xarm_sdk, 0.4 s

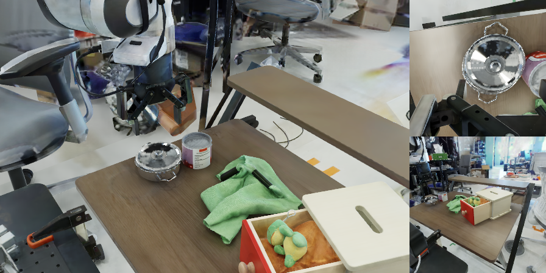R 548 234 101, 0 0 -100, 100 -9 0, 88. Camera 235 -422 546, 46 70 -54, 84 -55 0
arm.set_servo_cartesian([548.4, 234.3, 101.1, 179.8, 0.2, 84.7])
arm.set_gripper_position(844)

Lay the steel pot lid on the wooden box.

arm.set_servo_cartesian([548.3, 236.8, 70.6, 180.3, 0.1, 84.7])
arm.set_gripper_position(424)
